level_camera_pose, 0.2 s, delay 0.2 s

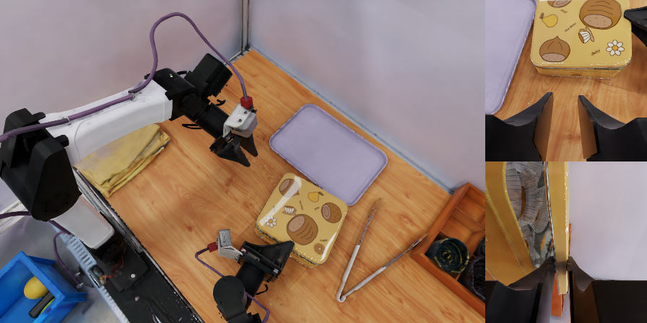R 104 677 106, 53 15 84, 8 -99 13, 13. L 19 579 286, 78 43 -44, -49 -2 -87, 27. Camera 764, 0 90 43, 100 0 0
R526669277553515584508401513013 L505645321578543456451498413027

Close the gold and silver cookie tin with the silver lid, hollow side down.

R525669275553516583508401514028 L505645321578543456451498413028
